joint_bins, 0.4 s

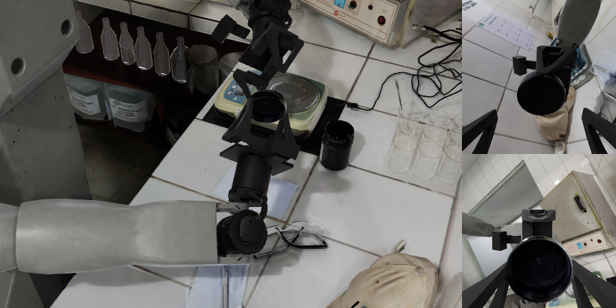R joints -18 -17 41 77 -57 -12 74, 476 114 257, -18 89 42, 80 39 -46, 62. L joints -3 65 -28 -112 -14 -34 8, 453 169 271, 37 -92 -13, -48 -7 -87, 88. Torso joints -97. Base. Head 0 59. Camera 728 -558 859, -30 65 -70, 90 43 0

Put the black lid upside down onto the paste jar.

128 128 128 128 128 128 128 60 128 128 128 128 128 128 128 255 128 128 128 128 128 128
